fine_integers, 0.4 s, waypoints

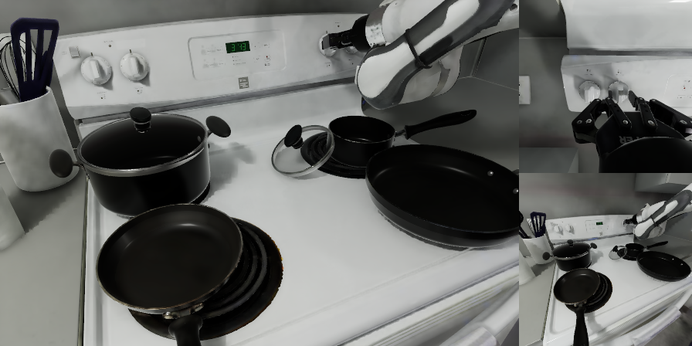R 860 -6 217, 94 -10 -32, 10 99 0, 44. Camera 201 574 390, 74 -41 -54, -49 -87 -2
86005,-625,21719,983,18934,-719,4378

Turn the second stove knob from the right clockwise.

86115,-643,21638,1014,18985,-596,4423
